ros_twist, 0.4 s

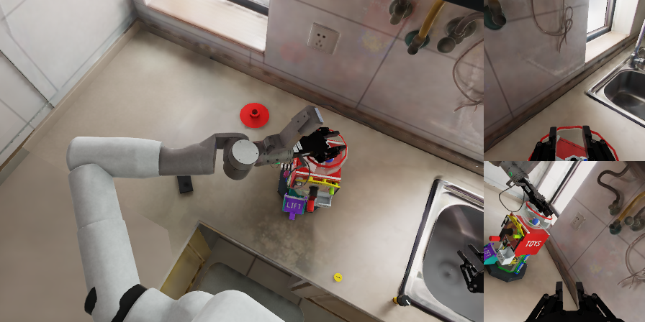R 411 -339 326, 56 83 -8, 71 -42 56, 16. L 537 -4 308, 68 -68 -26, -71 -71 -1, 34. Camera 99 26 1024, 36 19 -91, 47 -88 0

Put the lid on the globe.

right_twist: {linear: {x: 0.000, y: 0.000, z: 0.000}, angular: {x: 0.00, y: 0.00, z: 0.00}}
right_gripper: {position: 0.016}
left_twist: {linear: {x: -0.002, y: 0.000, z: 0.017}, angular: {x: 0.00, y: 0.00, z: 0.00}}
left_gripper: {position: 0.033}
